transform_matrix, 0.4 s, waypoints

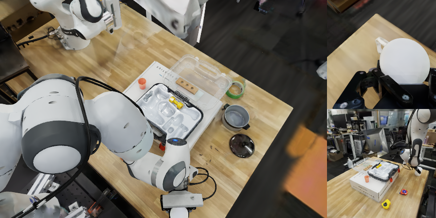R 314 -403 51, -48 -45 -76, -65 76 -4, 69. Camera 269 -351 1001, 36 28 -89, 62 -78 1
matrix: -0.596 -0.646 -0.476 0.314 -0.469 0.762 -0.447 -0.403 0.651 -0.043 -0.758 0.051; gripper: 0.069

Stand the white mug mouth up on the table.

matrix: -0.798 -0.436 -0.415 0.314 -0.200 0.843 -0.500 -0.393 0.568 -0.316 -0.760 0.073; gripper: 0.029
